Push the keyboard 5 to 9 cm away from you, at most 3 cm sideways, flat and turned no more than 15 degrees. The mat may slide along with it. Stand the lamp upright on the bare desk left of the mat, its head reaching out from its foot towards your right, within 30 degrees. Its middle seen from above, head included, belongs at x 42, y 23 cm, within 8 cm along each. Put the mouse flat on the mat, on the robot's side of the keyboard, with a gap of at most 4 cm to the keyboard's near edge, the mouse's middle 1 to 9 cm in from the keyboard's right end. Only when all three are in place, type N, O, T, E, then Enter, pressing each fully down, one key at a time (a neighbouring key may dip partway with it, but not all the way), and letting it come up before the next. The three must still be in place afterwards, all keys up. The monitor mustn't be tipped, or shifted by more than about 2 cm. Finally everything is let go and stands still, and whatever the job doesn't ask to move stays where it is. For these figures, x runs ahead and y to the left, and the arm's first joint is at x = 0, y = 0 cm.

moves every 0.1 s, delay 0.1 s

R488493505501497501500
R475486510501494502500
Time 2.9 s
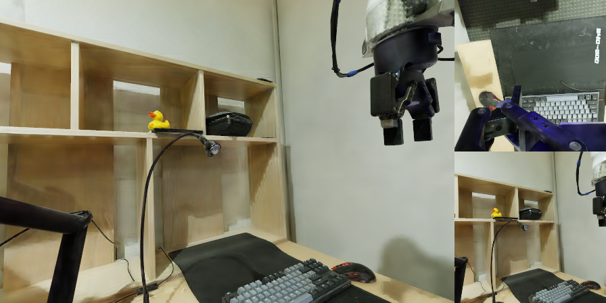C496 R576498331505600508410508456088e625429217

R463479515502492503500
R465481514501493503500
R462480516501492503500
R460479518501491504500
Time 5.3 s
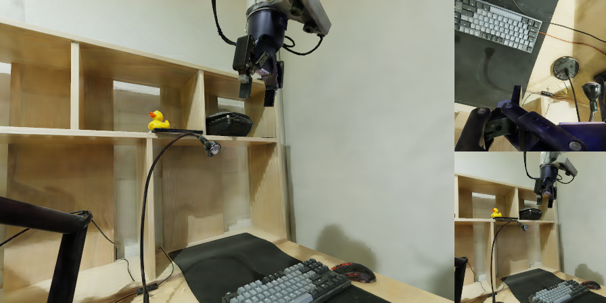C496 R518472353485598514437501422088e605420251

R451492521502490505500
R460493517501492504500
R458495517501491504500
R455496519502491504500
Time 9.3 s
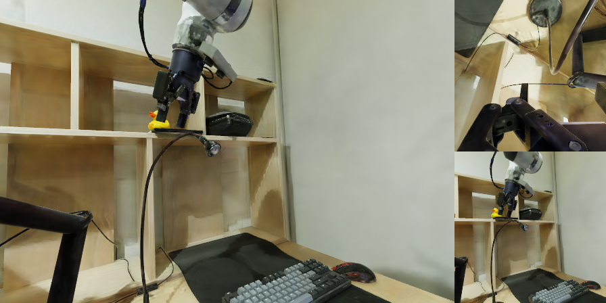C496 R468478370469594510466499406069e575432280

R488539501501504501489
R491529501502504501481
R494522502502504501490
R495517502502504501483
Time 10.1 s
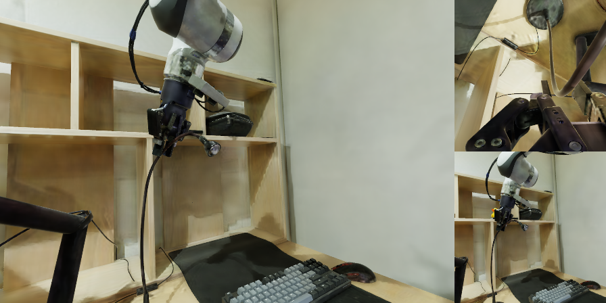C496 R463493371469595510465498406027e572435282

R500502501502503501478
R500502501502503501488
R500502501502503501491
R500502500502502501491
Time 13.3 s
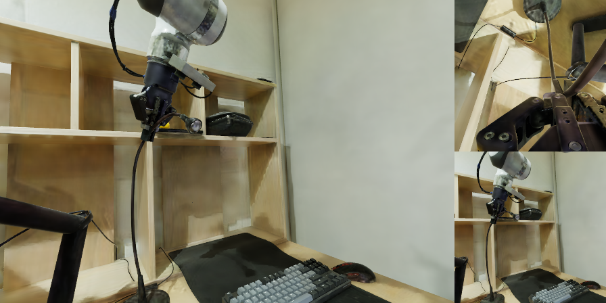C496 R455484370469594512463500407009e567439284

hold
R500498499
R500498499
R500498498
R500498499
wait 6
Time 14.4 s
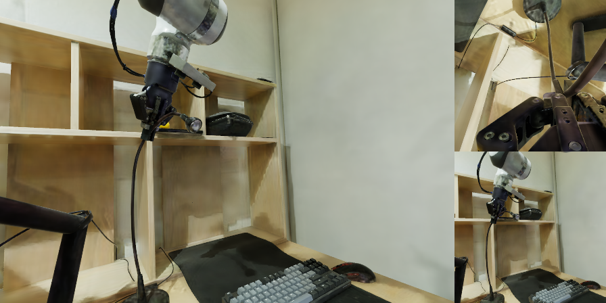C496 R455483370469594512463500407009e567438284

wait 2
R502501494500498500491
R503501490500496500491
R506501480500493500491
R509501473500490500491
R513501462500486500491
R515501455500483501491
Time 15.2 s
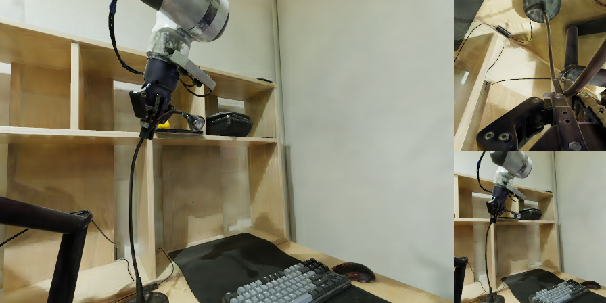C496 R456483365469594510468499405009e569436281

R517502450501481501491
R519502448501481501491
R519503453501483501491
R520504453501482501491
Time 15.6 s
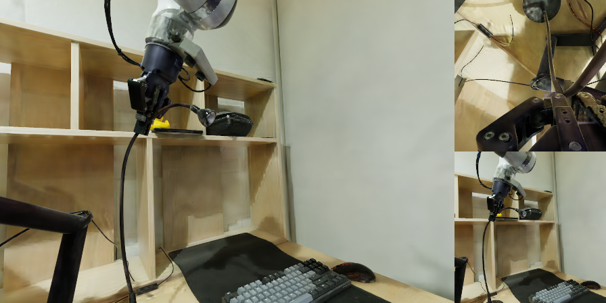C496 R459482352467594503485499401009e575430275

R519504453501482501491
R517504458502483501491
R517504457502483501491
R517504455502482501491
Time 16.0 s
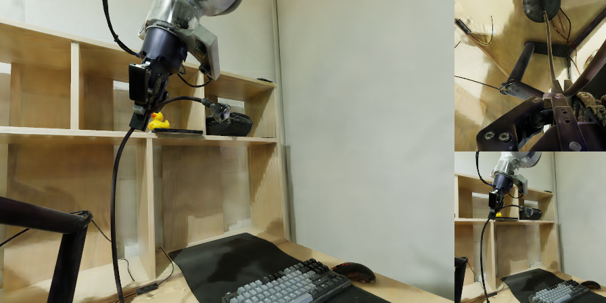C496 R463482339467594497503498400009e582426268

R516503459501483501491
R517503457501483501491
R518503455501482501491
R517503457501483501491
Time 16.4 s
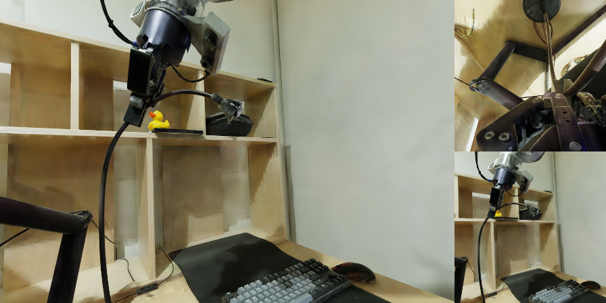C496 R466483327467594492520499402009e587423262

R518503454501483500491
R519503451501482500491
R517503454500483500491
R518502453500482500491
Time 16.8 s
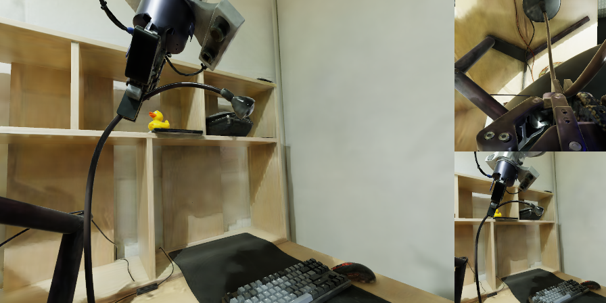C496 R470483314468594487536499407009e593421256

R518502453500482500491
R516505456500483500491
R515507459501484500491
R512512467501487500491
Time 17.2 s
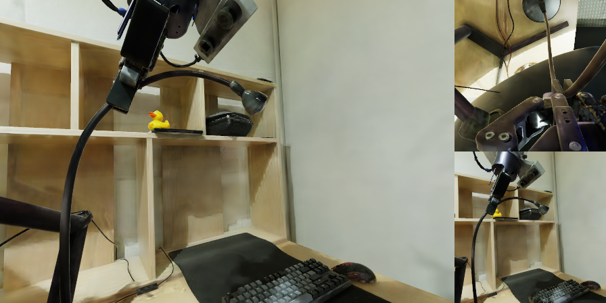C496 R474484302471594482551499414009e598420251

R510516474501490500491
R508520484500493500491
R504522491500496500491
R502519500500498502491
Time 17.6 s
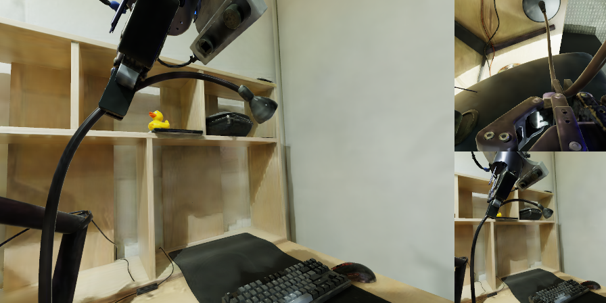C496 R478488294474594479559498419009e600420249

R500515507501499503491
R500510512500499504491
R502507516500499504491
R503508519500499504491
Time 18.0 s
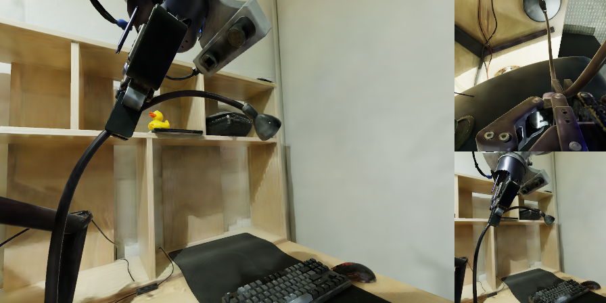C496 R479493295473594477560498420009e601420249

R503509520500499504491
R501508516501500503491
R499507511
R497506507502499502535
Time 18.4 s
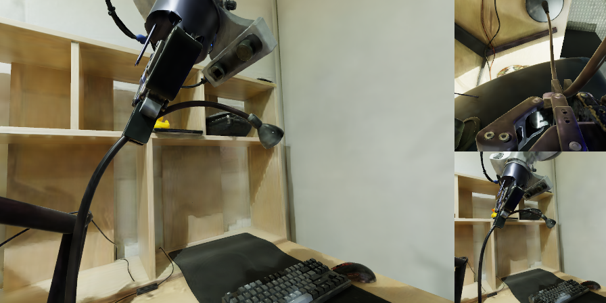C496 R480493299471592476559498419009e601420249

R497506505502499501535
R497506504502499501534
R500509501500499499524
R501510500500499499514
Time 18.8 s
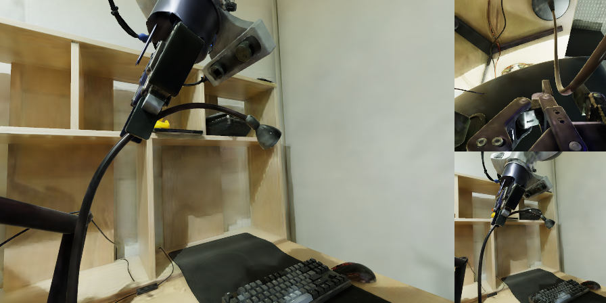C496 R479492301468592478559501420034e601420249

R501510499499499499505
R500508499
R499505500
R499502500
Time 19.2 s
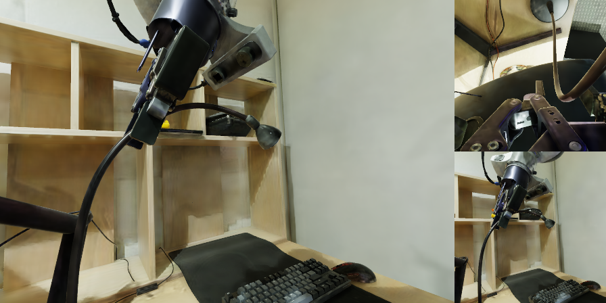C496 R480495301469592477560500420044e601420249

hold
hold
hold
hold
R506481505501500500522
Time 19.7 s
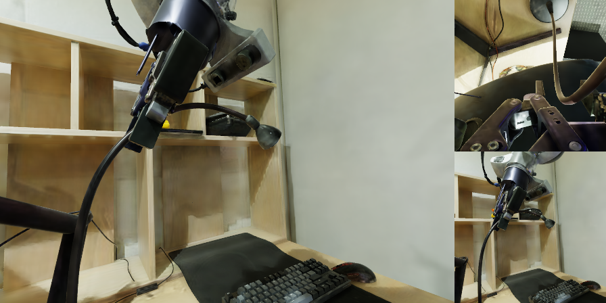C496 R480495301469592477560500420044e600420250

R513463510501500500522
R520446514500500499540
R527436516500500498530
R523452512500500498521
